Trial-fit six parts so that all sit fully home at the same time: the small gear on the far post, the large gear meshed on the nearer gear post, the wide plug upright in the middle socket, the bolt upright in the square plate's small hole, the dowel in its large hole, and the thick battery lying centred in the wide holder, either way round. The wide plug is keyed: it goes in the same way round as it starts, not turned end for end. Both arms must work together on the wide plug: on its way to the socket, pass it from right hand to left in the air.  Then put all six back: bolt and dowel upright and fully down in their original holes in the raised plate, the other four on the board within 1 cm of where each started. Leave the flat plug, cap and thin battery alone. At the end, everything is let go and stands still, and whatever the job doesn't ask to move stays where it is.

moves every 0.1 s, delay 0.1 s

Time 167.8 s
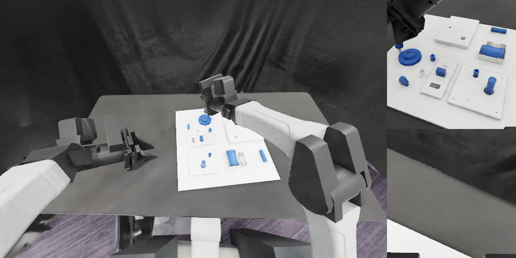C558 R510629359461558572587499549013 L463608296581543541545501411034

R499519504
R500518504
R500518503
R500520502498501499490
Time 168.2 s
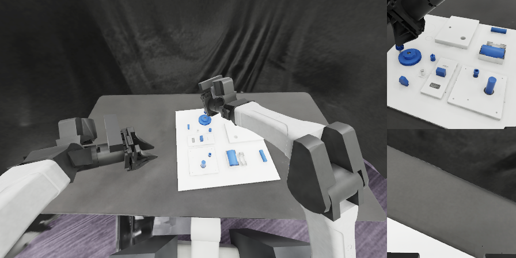C558 R510630359461558572587499549013 L463608296581543541545501411034

R501521501497501498490
R501521500497501498490
R501520500497501498490
R501520500497501498490
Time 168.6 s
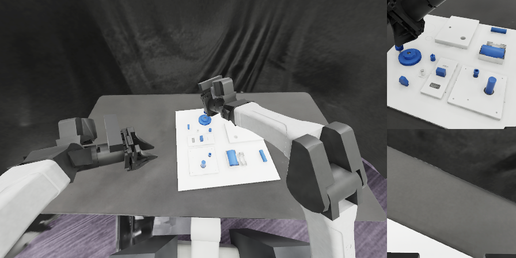C558 R510631359461558572587498549013 L463608296581543541545501411034

R501520500497501498490
R501520500497501498490
R501520500497501498490
R501518499496501499490
R501511498497500499490
R501505497497500499490
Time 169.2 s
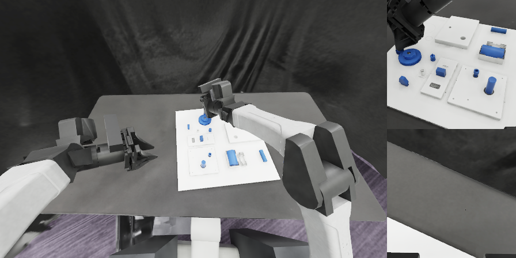C558 R509634360461558572587498549013 L463608296581543541545501411034

R501505497497500499490
R501505497497500499490
R501505497
R501505497
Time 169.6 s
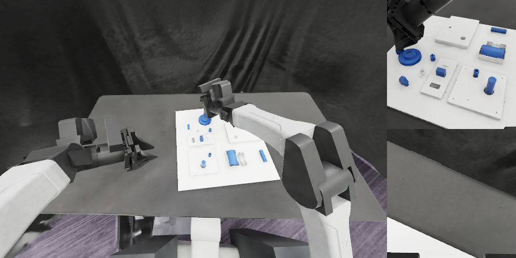C558 R509634360461559571587498549013 L463608296581543541545501411034

R501504497
R501504497
R501504497
R501504497
R501504497
R501504497
R501504497
R501504497
R501504497
R501504497
R501504497
R501504497
R501504498496500499490
R501505498494500498490
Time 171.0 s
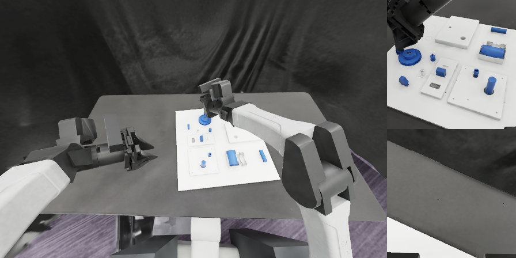C558 R509635360461559571587498549013 L463608296581543541545501411034

R501505498492500497490
R501506498492501497490
R502506498492501496490
R502506498491501496490
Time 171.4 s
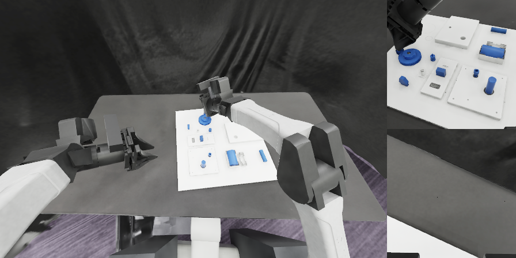C558 R509635360463565566587499549013 L463608296581543541545501411034

R501506497493500497490
R501507496495500498490
R502507496
R501507497
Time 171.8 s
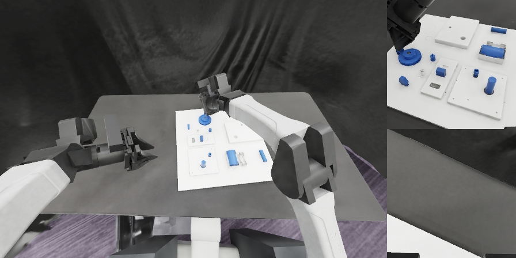C558 R509635360465569563587500549013 L463608296581543541545501411034

R501507497
R501507497
R501507497
R501507497
R501507497
R501507497
R501507497
R501507497
R501497499
R500487500500500500490
R500487500
R500488500
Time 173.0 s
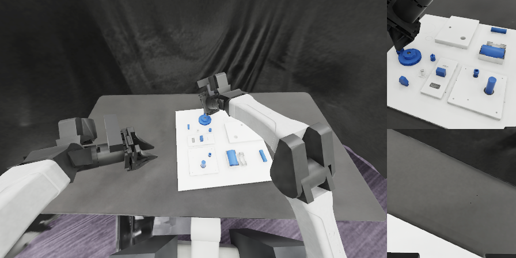C558 R509635360465570563587500549013 L463608296581543541545501411034

R500488500501500500516
R500488500501500500516
R500488500501500500516
R498485505504500502500
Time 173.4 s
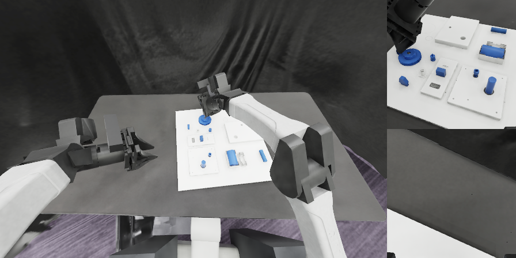C558 R511635359467572561588500548029 L463608296581543541545501411034

R497486505504500502500
R497486505504500502500
R496475506506500503500
R496465506508500503500
R496449508512500505500
R495433509515500506500
R496437501512500505517
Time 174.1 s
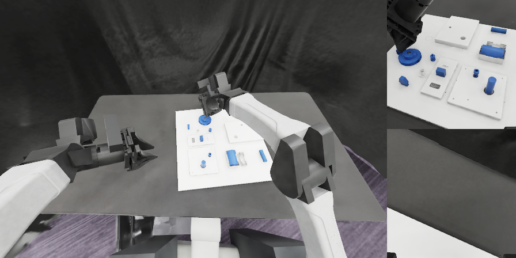C558 R511633358467572561588500548029 L463608296581543541545501411034

R497447495510501504517
R500466481503502501509
R501482473498503499500
R500488478498503499500
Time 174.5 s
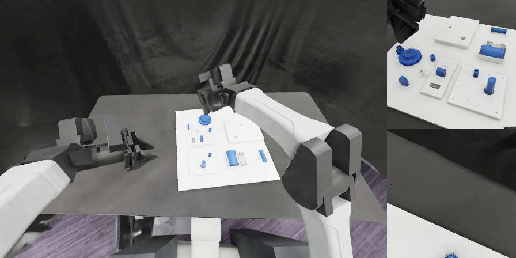C558 R511625352466573560587500549046 L463608296581543541545501411034

R501487481499504499500
R502482487502504500500
R503478490503505501500
R501474494505504502500
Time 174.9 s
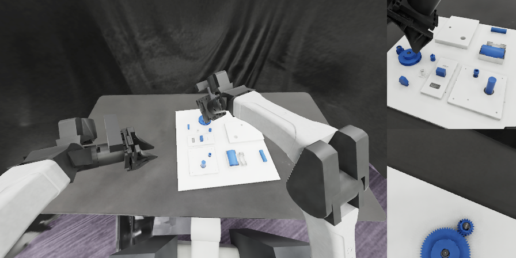C558 R513630343471580552588501548046 L463608296581543541545501411034

R500474498506504502500
R499475500507504502500
R498477501507503502500
R498478501506503502500
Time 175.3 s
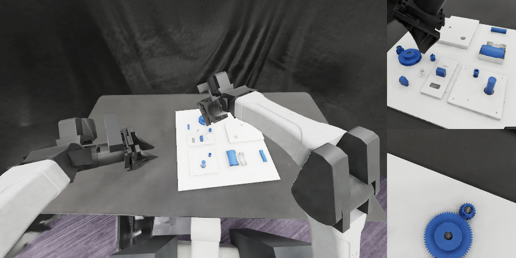C558 R513629339473582550589501546046 L463608296581543541545501411034

R498478501506503502500
R498477503507503503500
R497475505508503503500
R496474508509503504500
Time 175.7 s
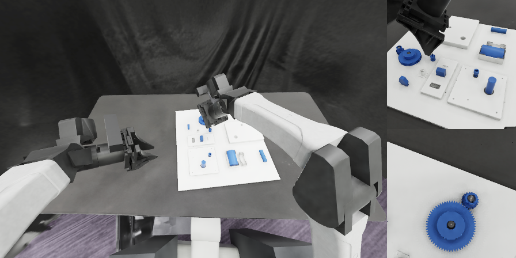C558 R514630336475584547589501546046 L463608296581543541545501411034

R496474510510503504500
R496474511510502504500
R496474512510502504500
R495474512511502504500
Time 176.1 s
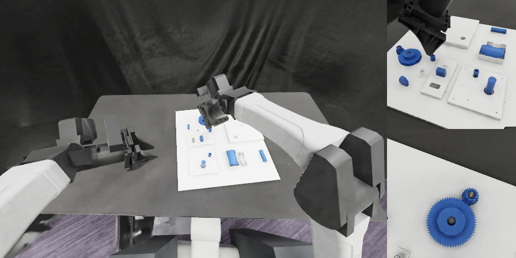C558 R514630336475585547589501545046 L463608296581543541545501411034

R495476513510502504500
R494481514509501504500
R493489515508501503500
R494496512506500502500
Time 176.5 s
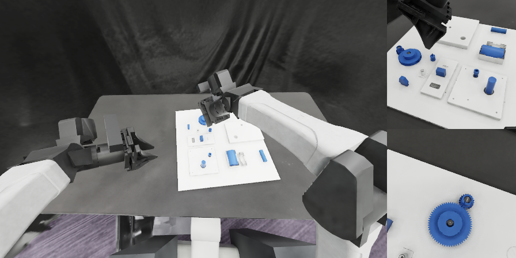C558 R514624337474581552590500544046 L463608296581543541545501411034

R496498509504500501500
R497500505
R499502502
R500503500
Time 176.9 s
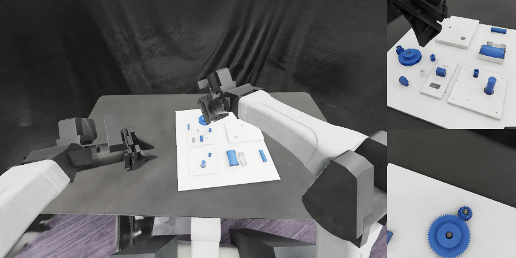C558 R513623339473579556590500544046 L463608296581543541545501411034

R500504499
R501504499
R501504499
R501504499
R500504499
R500504499
R501504499
R501504499
R501504499
R500504499
R500504499
R497505507502500501500
R493506515505500503500
R487509527510500505500
R484512533512500506500
